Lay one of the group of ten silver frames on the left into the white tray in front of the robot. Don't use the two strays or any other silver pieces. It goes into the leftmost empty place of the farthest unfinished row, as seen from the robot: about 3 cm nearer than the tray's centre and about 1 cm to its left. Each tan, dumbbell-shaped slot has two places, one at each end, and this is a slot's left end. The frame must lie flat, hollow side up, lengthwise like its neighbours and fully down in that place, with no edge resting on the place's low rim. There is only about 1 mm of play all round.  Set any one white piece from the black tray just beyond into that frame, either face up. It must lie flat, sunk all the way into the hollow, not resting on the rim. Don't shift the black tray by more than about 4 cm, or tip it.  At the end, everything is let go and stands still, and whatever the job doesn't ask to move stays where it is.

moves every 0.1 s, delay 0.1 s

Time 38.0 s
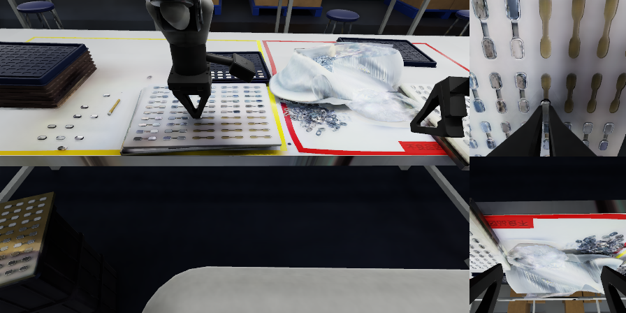C545 R571551312498583556400497500089e614552231 L478570342500600501504501400006e433494272

hold
L500499500500500500516
L500499500500500500516
L500499500500500500509
hold
hold
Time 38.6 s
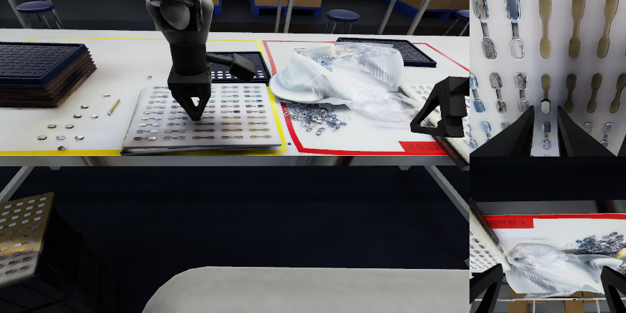C545 R571551312498583556400497500089e614552231 L478570342500600501504501400021e434493271

hold
L500496500
L500492500
L500480500
L500470500
L500461502
L499461502
L499476502
L500489502
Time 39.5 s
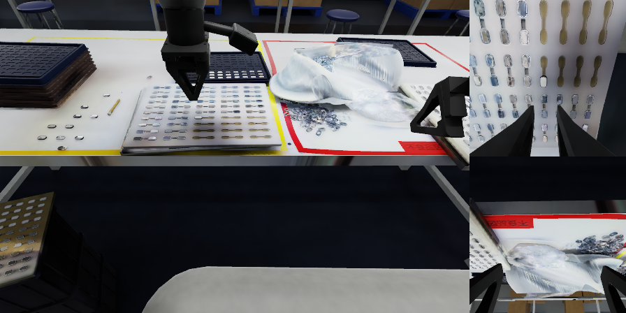C545 R571551312498583556400497500089e614552231 L478556342501600501505501400021e435490268

L499497501
L499498500
L499498501
L499498501
L499498500
